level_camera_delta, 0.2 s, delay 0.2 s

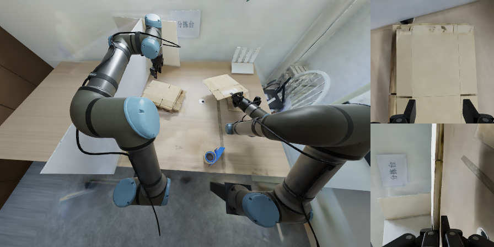R 324 610 535, -39 25 89, 6 97 -25, 6. L -220 515 659, -22 97 9, 37 0 93, 60. Camera 785, -3 90 44, 100 3 0

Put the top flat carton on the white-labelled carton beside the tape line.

R618514490496532498494 L500500500500500500499
